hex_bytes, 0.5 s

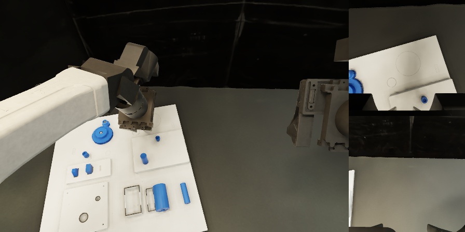R 238 322 196, 3 68 73, 100 0 -4, 73. L -104 458 295, 1 90 44, 100 4 -9, 27. Camera 539, -3 80 60, 100 3 0

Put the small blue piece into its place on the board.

80080080080080080002F83C8B88A47E07A6869A52
